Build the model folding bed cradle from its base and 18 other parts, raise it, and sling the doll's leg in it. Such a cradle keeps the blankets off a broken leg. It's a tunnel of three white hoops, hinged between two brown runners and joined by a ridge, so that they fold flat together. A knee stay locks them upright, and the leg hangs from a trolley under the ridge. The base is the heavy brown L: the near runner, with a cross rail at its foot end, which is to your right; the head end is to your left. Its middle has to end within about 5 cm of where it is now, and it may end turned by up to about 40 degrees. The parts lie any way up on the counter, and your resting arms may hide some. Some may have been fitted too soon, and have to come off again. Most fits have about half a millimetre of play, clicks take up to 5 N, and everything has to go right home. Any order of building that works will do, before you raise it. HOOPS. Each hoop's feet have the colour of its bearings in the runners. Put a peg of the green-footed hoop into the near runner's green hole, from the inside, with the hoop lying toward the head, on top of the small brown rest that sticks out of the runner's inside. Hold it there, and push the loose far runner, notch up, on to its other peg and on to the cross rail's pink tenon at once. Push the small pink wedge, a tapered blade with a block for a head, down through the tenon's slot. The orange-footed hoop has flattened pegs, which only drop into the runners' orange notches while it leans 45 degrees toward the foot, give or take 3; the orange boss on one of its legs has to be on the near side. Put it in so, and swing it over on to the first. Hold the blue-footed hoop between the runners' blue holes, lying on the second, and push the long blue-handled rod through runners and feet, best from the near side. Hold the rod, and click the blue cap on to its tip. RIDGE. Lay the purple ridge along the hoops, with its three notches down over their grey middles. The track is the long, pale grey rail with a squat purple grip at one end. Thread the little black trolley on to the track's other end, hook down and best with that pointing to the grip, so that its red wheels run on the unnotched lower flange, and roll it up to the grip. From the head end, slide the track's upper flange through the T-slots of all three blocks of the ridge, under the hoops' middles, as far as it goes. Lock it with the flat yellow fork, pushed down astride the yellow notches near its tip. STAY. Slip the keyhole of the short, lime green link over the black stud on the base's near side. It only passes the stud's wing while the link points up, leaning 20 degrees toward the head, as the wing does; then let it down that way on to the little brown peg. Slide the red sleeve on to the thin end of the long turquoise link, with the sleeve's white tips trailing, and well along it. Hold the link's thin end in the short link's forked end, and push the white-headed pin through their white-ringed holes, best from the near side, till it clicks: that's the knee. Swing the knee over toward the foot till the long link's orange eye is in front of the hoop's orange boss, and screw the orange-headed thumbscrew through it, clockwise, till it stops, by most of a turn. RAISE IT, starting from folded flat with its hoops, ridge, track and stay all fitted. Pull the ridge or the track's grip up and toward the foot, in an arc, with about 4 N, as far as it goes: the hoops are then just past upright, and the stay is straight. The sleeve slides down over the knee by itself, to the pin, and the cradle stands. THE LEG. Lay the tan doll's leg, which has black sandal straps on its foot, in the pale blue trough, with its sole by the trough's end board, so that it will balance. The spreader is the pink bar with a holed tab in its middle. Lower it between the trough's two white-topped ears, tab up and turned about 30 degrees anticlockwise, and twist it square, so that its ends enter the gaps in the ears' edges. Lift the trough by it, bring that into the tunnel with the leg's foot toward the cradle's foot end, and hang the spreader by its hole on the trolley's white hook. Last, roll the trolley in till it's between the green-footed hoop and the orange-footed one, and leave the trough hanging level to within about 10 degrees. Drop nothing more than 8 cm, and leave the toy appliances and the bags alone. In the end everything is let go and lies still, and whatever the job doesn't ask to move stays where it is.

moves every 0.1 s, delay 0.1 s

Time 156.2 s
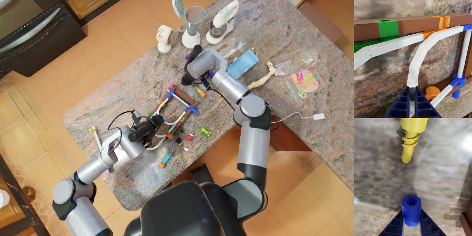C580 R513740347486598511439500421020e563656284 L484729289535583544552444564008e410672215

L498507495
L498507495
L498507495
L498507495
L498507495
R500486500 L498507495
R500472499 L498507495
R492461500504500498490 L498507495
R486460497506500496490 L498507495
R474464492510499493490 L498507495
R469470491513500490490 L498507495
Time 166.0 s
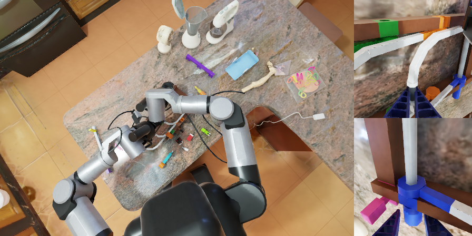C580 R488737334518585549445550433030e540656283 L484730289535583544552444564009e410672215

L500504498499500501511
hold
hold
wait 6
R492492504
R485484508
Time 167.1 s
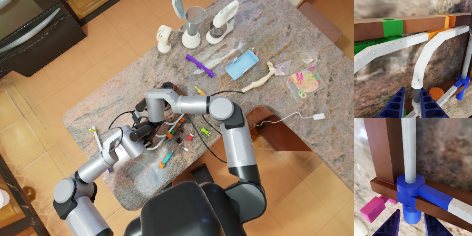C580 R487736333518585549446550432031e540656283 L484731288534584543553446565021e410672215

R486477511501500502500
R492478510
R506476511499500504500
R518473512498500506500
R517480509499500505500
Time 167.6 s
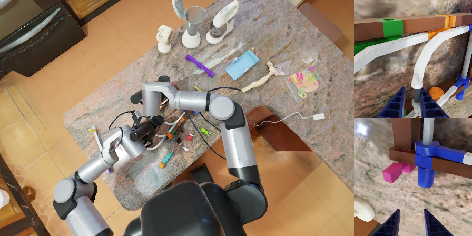C580 R484725338514587548444547431031e540651284 L484731288534584543553446565021e410672215

R517486507499499506500
R525488510498499507500
R528489512498500506500e539499501
R525493510497499508500e539502499
R529494512497499509500
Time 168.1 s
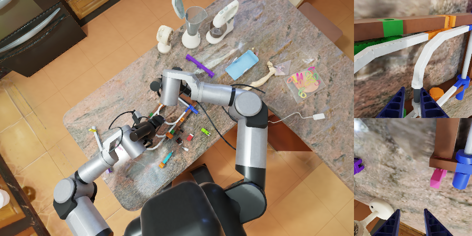C580 R495717343503589546441538429031e558647285 L484731288534584543553446565021e410672215

R536494515497500509500
R534496514497499509500 L500500500500500500480
R535498515497499509500 L500500500500500500480
R532499513498500509500 L498502498499500500491
R533500514498500509500 L497503497499500500494
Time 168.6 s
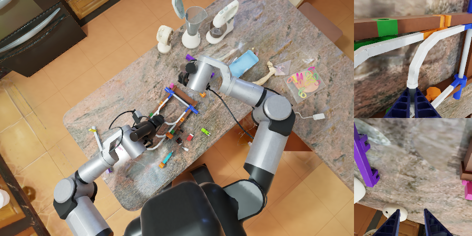C580 R511715349487590540438524426031e578646282 L485730289534583543553445564008e411672216

R534501514497499509500 L497503498499500500494
R536502516497501508500e522507489 L497503498499500500494
R536506516497501508500e518510490 L497503498
R533509515497501509500 L497503498
R532509515498502507500 L497503498
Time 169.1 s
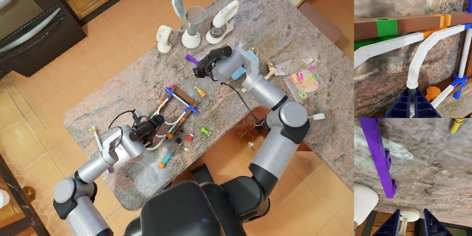C580 R526716355471589535437510423031e589648277 L485730289535583543553444564008e410672216

R520506509499501504500 L497503498
R515508506499501503500 L497503498
R513510506499501503500 L497503498
R514512505499501502500 L497503498
R510509504499501502500 L497503498
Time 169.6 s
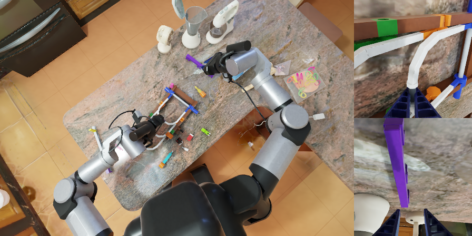C580 R534720359465588533437504423031e591651275 L485730289535583543553444564008e410672216

R509507504 L497503498
R508506503500500501500 L497503498
R507506503500500502500 L497503498
R507506503 L497503498
R507506503 L497503498
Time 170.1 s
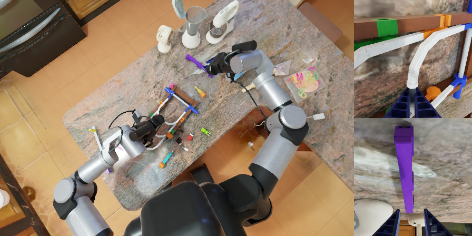C580 R537722361462587532437501422031e591653275 L485730289535583543553444564008e410672216

R506505502499501501500 L497503498
R504504501 L497503498
R503503501 L497503498
R502502500 L497503498
R502501500 L497503498
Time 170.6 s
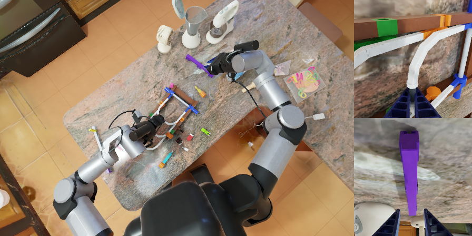C580 R538724361461586532437500423031e591654275 L485730289535583543553444564008e410672216

R502501500 L497503498
R502501500 L497503498
R502501500 L497503498
L497503498
L497503498
L497503498
L496503499499501501494
L495503501
L494503502499502501494
L493503503499503501494
L492502505500503501494
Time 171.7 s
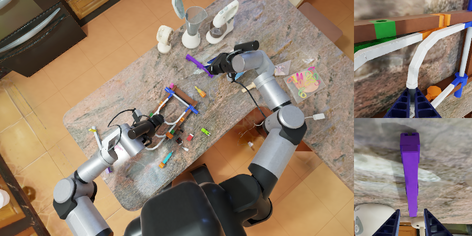C580 R539724361461586532436500423031e591654275 L485730289537583541556445562008e411672216

L491502506
L490502507500501501493
L489502509500502501493
L489502509
L500500500500500500493
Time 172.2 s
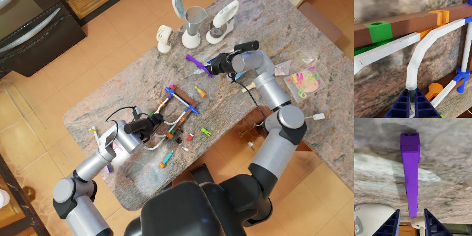C580 R539724361461586532436500423031e591654275 L485730290540584537559445560008e411671216

L500500500
hold
hold
L499501500
L498502499
L498502499500500500514
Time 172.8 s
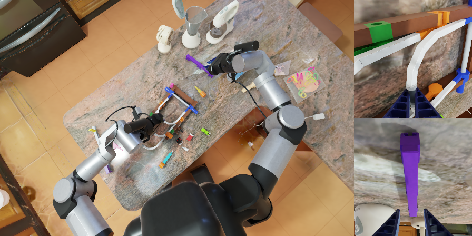C580 R539724361461586532436500423031e591654275 L485730290540584538559445560008e411671216

L498502499500500500514
L499501499500500500511
L500500500
hold
hold
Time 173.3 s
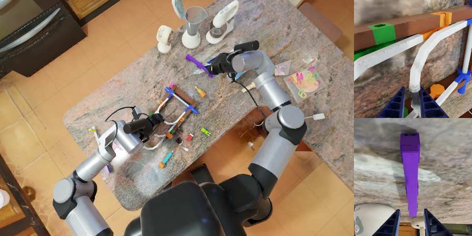C580 R539724361461586532436500423031e591654275 L484731290540584538559445560020e410671216

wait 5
L495489495
L490478490
L490466492500500500508
L493461494500500500508
L497473499502500500505
L500490501
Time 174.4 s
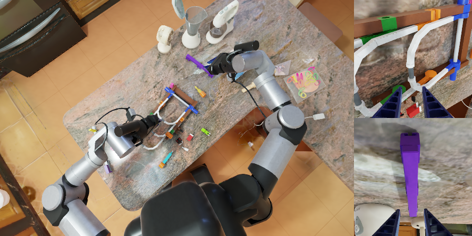C580 R539724361461586532436500423031e591654275 L480719286540584537558446560028e406666214

hold
hold
hold
L496500497500501501500e498501498
L483502489500502503500e492505489
L464504478500504506500e484510475
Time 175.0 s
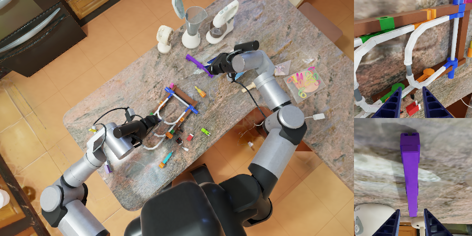C580 R539724361461586532436500423031e591654275 L478718284539584537560446559028e404665212

L448506467500505510500e479514463
L436507456500506514500e477513453
L428507446500507517500e477510446
L424507439498508520500e480505442
L426505435496508522500e484499444
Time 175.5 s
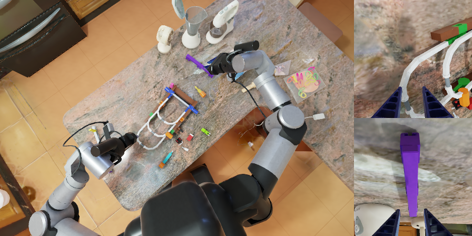C580 R539724361461586532436500423031e591654275 L447722263522592533578463551028e394670191

L433502436494509523500e488494449
L443498441493508521500e492492458
L457496453494506516500e495492467
L475496472496504510500e498494480
L490498489498502504500e499497493
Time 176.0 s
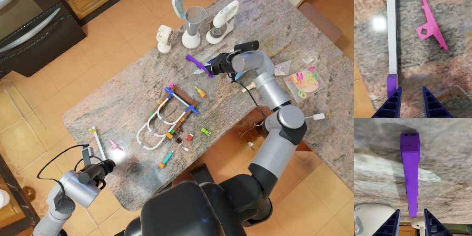C580 R539724361461586532436500423031e591654275 L418722235493597522591498541028e389668170

L497499498
hold
hold
hold
R498509502
R497517503
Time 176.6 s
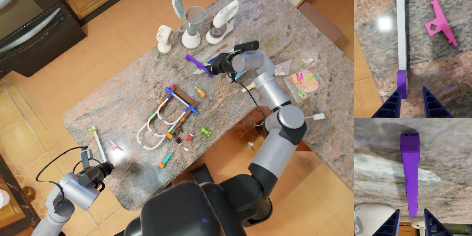C580 R539724362461586532436500423031e591655275 L417722233491597521592500540028e389667168

R496519502
R498516502
R497512502
R497511502
R497509502
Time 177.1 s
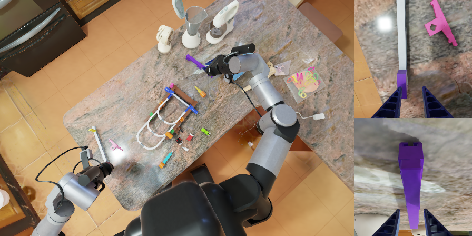C580 R538732363461586532436500423031e587659276 L417722233491597521592500540028e389667168

R497507502
R497505502
R497506502
R497506502
R497504501
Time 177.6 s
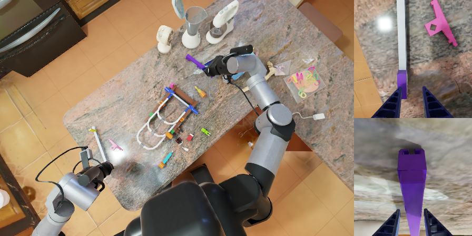C580 R537735364461586532436500423031e585661277 L417722233491597521592500540028e389667168

R498501501
R498500500501499499469
R498500500501499499469
R498500500500500500483
R500500500500500500485
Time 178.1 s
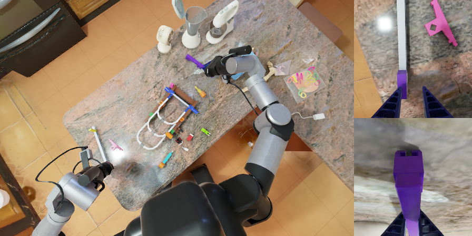C580 R536736364461586532437501423016e585661277 L417722233491597521592500540028e389667168

R499500500500500500485
R498500500500500500485
hold
hold
hold
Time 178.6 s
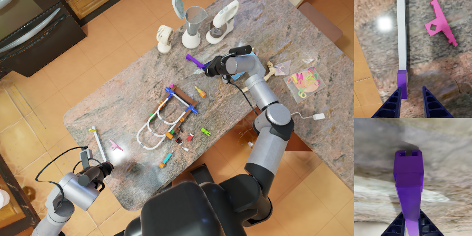C580 R536736364462587532436500423016e585660277 L417722233491597521592500540028e389667168

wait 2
R500487499
R500473499
R493470490501493500490
R484477479500488500490
R480483473500486500490
R481485473500486500490
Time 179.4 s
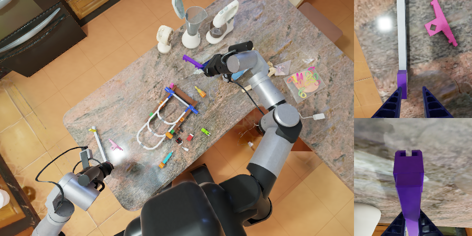C580 R532725358458587528445501416016e588656276 L417722233491597521592500540028e389667168

R485489477500489500490
R484491477500488500490
R482492473500486500490
R482492474500487500490
R483493474500487500490
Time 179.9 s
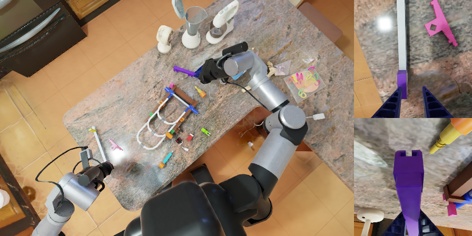C580 R522720345453587518466501406016e591653275 L417722233491597521592500540028e389667168

R481493472500486500490
R484494477500488501490
R483493477500488501490
R481493473500486500490
R481493475500487500490
